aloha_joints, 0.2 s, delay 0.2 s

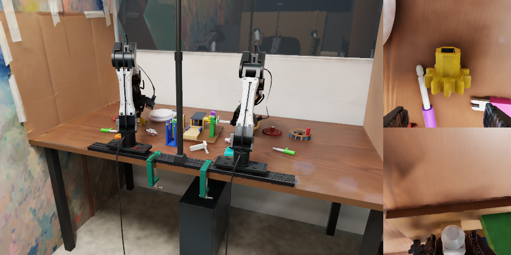R joints 2 120 86 -58 -34 90, 378 -141 73, -6 55 -83, -100 -3 6, 21. L joints 23 96 58 -35 5 104, 328 380 79, 31 5 -95, -94 -15 -31, 56. Camera -982 -405 575, 88 32 -36, 34 -94 0
[0.409, 1.669, 1.020, -0.616, 0.090, 1.808, 0.60, 0.037, 2.101, 1.501, -1.005, -0.594, 1.577, 0.22]

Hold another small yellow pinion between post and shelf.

[0.412, 1.679, 1.005, -0.590, 0.084, 1.814, 0.59, 0.037, 2.101, 1.501, -1.005, -0.594, 1.576, 0.00]
